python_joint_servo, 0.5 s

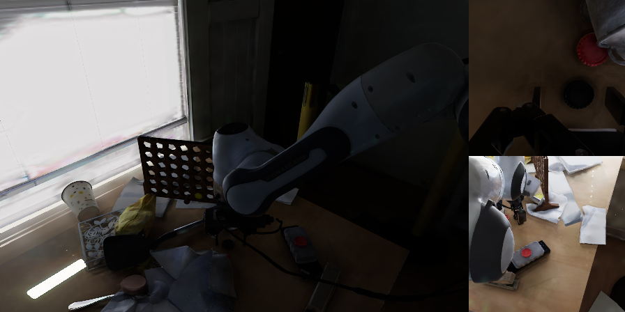R joints 13 50 1 -85 -2 135 61, 692 171 18, 0 1 -100, 71 71 0, 68. Camera 285 591 653, 58 -62 -53, -72 -69 1
arm.servo_j([0.222, 0.873, 0.020, -1.487, -0.030, 2.363, 1.059])
arm.gripper.move(0.068)

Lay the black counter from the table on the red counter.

arm.servo_j([0.247, 0.906, -0.004, -1.441, -0.015, 2.349, 1.085])
